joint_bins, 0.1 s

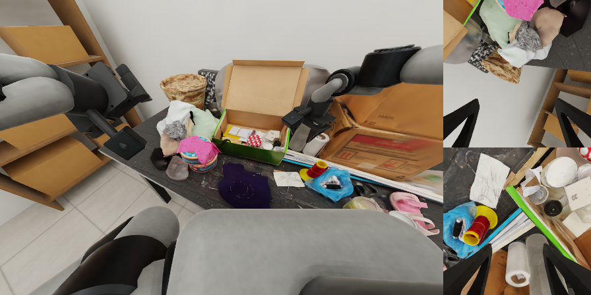R joints -100 70 -89 -113 7 8 -76, 410 -225 172, 1 -3 -100, 91 41 -1, 61. L joints 47 70 128 -139 27 -37 -86, 325 267 325, 79 0 -61, -35 82 -45, 89. Torso joints 474. Base. Camera 63 60 463, 70 1 -71, 0 -100 -1

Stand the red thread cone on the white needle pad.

125 134 125 124 129 133 129 177 128 128 128 128 128 128 128 253 128 128 128 128
